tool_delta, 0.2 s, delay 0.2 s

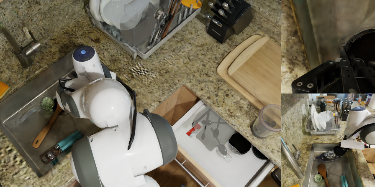R -177 1114 518, 0 100 1, -55 -1 83, 7. Camera 1319, 0 90 44, 100 0 0

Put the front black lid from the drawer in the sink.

R568523499501501481493
